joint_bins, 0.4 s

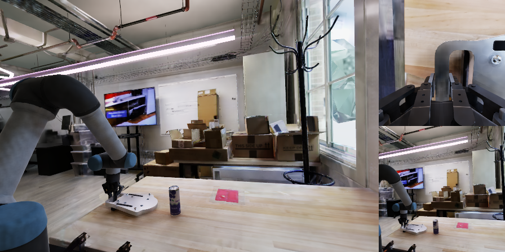R joints -173 -61 113 -142 -83 2, 521 226 42, -2 11 -99, 8 -99 -11, 19. Camera -210 -500 473, 95 30 -4, 30 -95 -6

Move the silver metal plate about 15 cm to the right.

126 128 129 128 128 126 0
